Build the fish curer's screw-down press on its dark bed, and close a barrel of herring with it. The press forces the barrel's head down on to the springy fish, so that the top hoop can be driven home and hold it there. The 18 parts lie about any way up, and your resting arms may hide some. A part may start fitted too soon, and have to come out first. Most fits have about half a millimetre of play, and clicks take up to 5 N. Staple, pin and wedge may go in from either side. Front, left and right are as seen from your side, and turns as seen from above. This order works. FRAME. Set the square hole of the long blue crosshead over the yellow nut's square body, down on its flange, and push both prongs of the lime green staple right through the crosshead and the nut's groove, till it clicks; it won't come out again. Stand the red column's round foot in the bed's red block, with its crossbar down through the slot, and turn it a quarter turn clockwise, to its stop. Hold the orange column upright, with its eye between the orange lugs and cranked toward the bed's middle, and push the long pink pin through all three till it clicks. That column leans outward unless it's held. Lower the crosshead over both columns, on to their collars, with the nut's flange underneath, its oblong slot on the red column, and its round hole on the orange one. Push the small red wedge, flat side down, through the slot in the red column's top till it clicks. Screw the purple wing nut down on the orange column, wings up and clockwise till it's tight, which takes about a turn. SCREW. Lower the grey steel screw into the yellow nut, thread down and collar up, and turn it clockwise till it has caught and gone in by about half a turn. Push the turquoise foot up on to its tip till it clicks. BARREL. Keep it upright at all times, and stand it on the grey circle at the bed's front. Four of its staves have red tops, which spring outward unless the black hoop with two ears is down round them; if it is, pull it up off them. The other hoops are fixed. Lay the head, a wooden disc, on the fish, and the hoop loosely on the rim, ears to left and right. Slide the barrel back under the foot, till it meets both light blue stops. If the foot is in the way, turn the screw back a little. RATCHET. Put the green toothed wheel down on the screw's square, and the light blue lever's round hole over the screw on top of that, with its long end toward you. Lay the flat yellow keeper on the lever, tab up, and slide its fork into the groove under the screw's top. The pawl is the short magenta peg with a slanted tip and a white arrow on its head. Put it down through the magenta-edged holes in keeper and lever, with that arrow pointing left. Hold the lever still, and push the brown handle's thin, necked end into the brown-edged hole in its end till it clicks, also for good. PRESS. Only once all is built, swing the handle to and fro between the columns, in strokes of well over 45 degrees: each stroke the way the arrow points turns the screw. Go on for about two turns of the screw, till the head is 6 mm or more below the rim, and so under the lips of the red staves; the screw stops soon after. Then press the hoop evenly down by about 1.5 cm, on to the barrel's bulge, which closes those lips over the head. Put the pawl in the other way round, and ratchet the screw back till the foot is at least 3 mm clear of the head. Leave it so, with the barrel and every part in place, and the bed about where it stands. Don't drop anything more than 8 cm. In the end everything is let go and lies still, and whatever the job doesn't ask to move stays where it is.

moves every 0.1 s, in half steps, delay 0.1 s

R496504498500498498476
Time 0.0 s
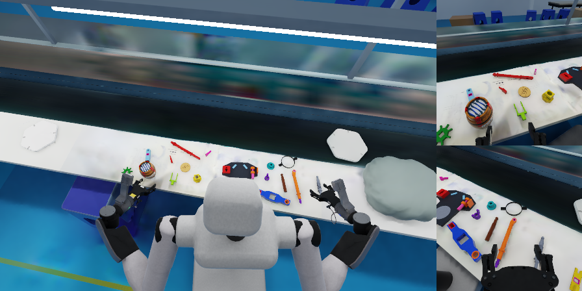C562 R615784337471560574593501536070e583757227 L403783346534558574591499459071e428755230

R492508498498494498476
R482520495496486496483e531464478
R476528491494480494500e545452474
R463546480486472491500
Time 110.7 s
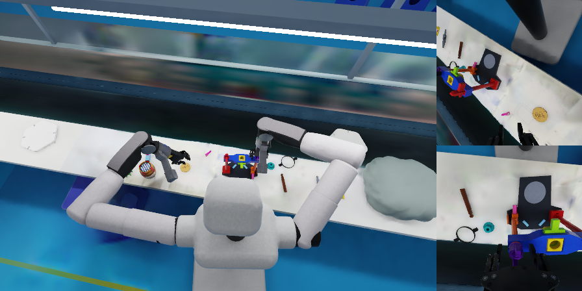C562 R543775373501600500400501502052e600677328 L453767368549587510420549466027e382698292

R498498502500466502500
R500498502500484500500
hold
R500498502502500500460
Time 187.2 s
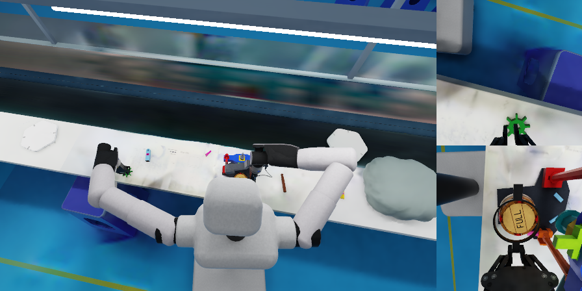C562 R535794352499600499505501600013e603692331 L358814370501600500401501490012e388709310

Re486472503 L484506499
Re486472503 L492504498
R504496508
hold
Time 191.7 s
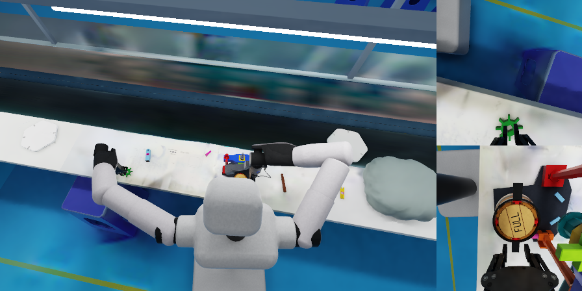C562 R536798353500600500506500600032e598685332 L355815369501600499401501489012e390711313

R546494490494480498528
R543500486490468495520
R535508486490456495505e504498496
R533512488488452495500e506514502
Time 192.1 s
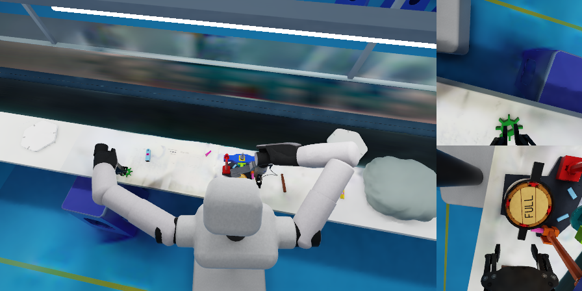C562 R543798351503600495487505599059e599681330 L355815369501600499401501489012e390711313

R529516482484456497500
R529518482486456495500
R531516484488454493500e502520506
R529514484488454495500e512532503
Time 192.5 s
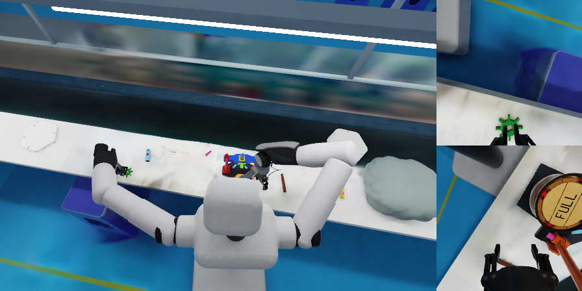C562 R549801348509599488455515588060e598682331 L355815369501600499401501489012e390711313

R521516479484456499500
R517514477486454499500
R515512477488452499500e508526504
R509510472488452501500e516532499
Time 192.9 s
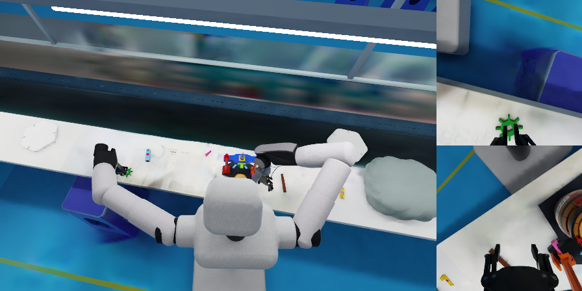C562 R554803345517597484428523566060e598685332 L355815369501600499401501489012e390711313

R498510464488454505500
R496506466490452507500
R494504468490452507500
R487506475496452506500e506520500
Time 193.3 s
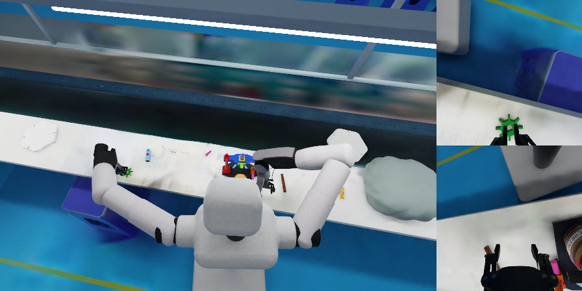C562 R554805340520597483410525535060e600689333 L355815369501600499401501489012e390711313

R479508479500450508500e510524499
R465512480505454514500
R459512488513456515500
R454514494519458517500
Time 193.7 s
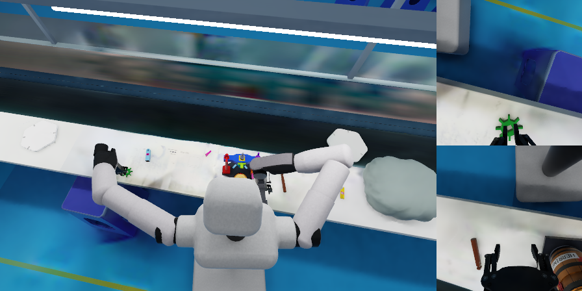C562 R550806338517598494402517503060e600692333 L355815369501600499401501489012e390711313

R450516497521460519500e512532499
R448516499521460519500e518544495
R446516495519462519500
R450516495517466517500
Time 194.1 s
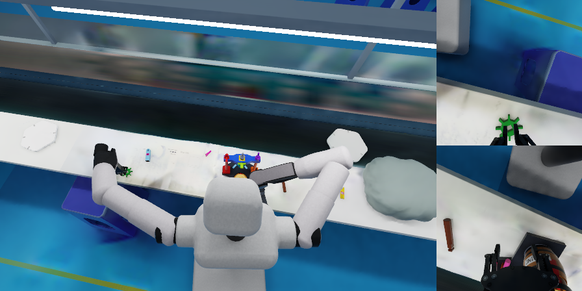C562 R539809340503599514403507476060e602696333 L355815369501600499401501489012e390711313

R456516496517468515500e516542493
R466512494515474511500e521548489
R473512489509482512500
R482508493504488508500
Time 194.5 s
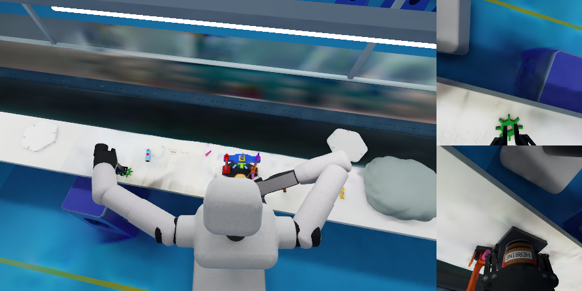C562 R530811341488596527411501455060e604703332 L355815369501600499401501489012e390711313

R490506495502492504500
R494502494e514524491
R498502494e514522491
R498502494
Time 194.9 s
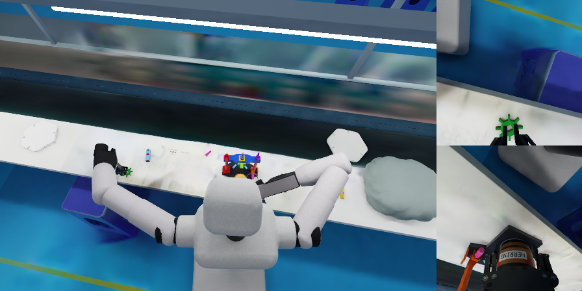C562 R529812341486595527412501452060e605705331 L355815369501600499401501489012e390711313

R500500496
hold
hold
hold
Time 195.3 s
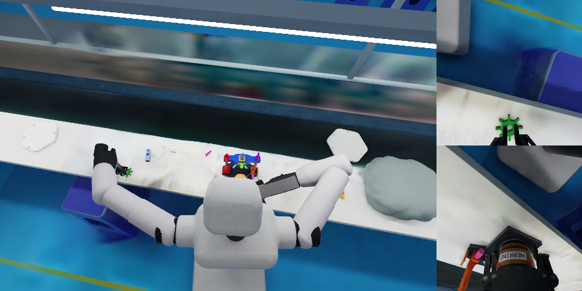C562 R529812341485595527412500452060e606706330 L355815369501600499401501489012e390711313

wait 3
R496506504504500502500
R493512510508500506500
R489518517510500507500
R487520523512502507500e507544490
R494514532508502504500e511536487
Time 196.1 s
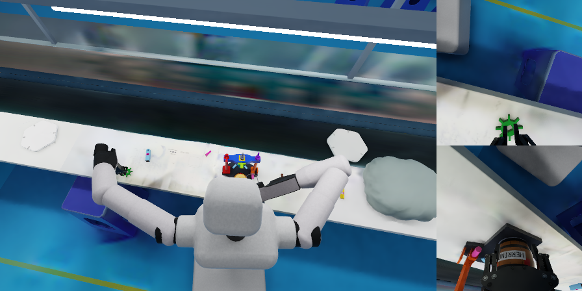C562 R526814344481592534413500451060e606709330 L355815369501600499401501489012e390711313

R502510536
R504502548
R507498556
R507496556
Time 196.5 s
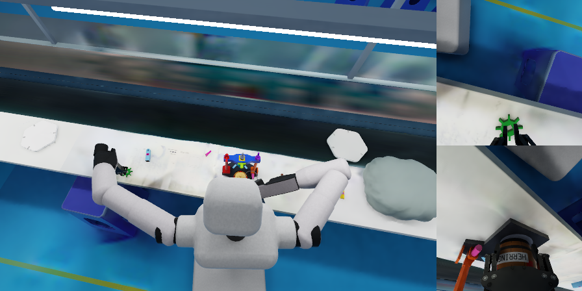C562 R526816350480592534413499451060e607712329 L355815369501600499401501489012e390711313

R505496552e502502498
R504496546e502504498
R504498540
R506500536
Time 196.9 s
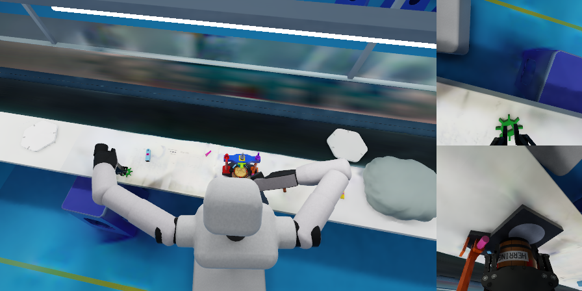C562 R527815358480591535413499451060e607712329 L355815369501600499401501489012e390711313

R504498538
R504498534
R504496530
R501496520
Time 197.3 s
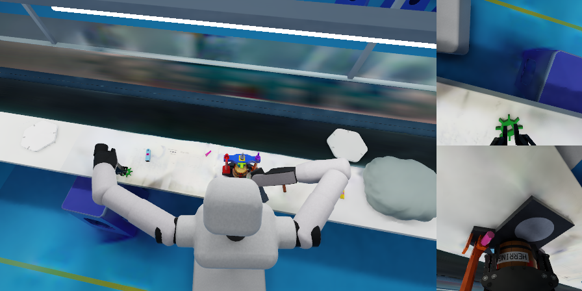C562 R527816363480592535412499452060e607711329 L355815369501600499401501489012e390711313

R501496514
R500498508
R500498508
R500498508
R500498506
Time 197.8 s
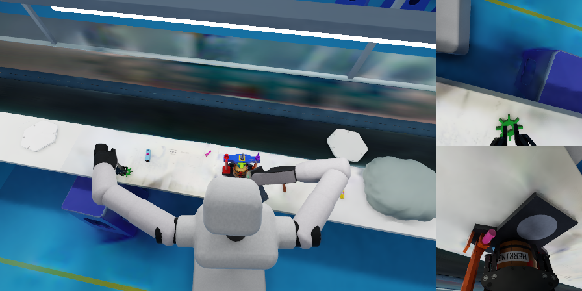C562 R527815365480591535412500452060e607711330 L355815369501600499401501489012e390711313

hold
R500498506
R500498508
R500500506
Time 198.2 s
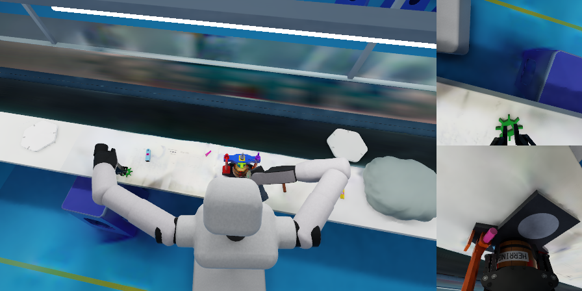C562 R527815366480591536412500452060e606711330 L355815369501600499401501489012e390711313

R500500506
R500500506
R500500506
R500500508
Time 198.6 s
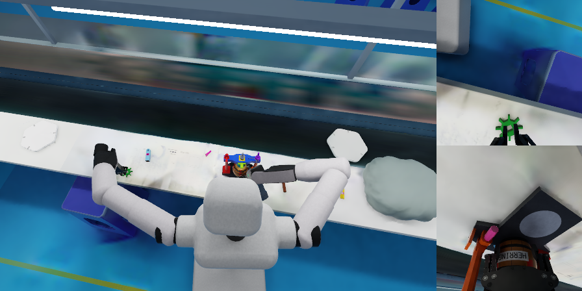C562 R527815367480591536412500452061e606711330 L355815369501600499401501489012e390711313

R502500508
R502500506
hold
R500500500
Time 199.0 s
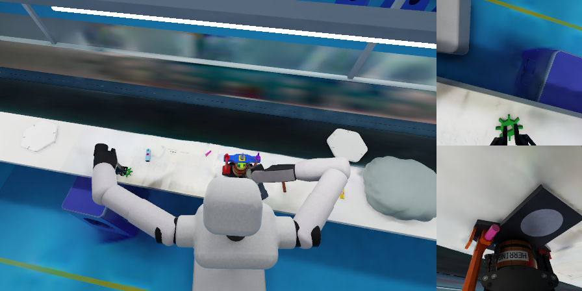C562 R527815368480591536412500452061e606711330 L355815369501600499401501489012e390711313

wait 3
L500506500
L502514500
L502528500
L502538500
L502540498
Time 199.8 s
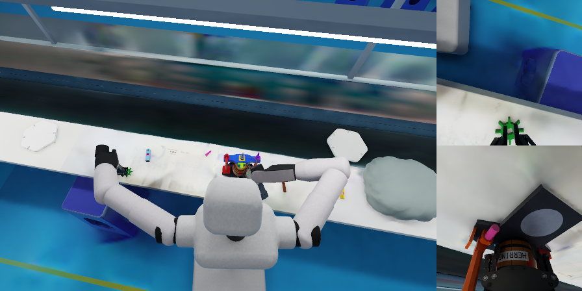C562 R527815368480591536412500452061e606711330 L355818369501600500401501489012e391713314

L502536500
L500528500
L500522500
L500510500
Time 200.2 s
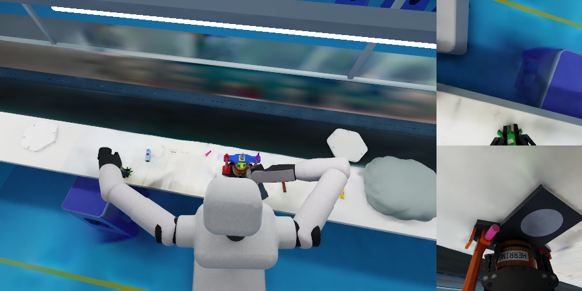C562 R527815368480591536412500452061e606711330 L355825369501600499401500489012e394718317

hold
L502500502502500500489
L502500502502500500489
L502500502500500500495
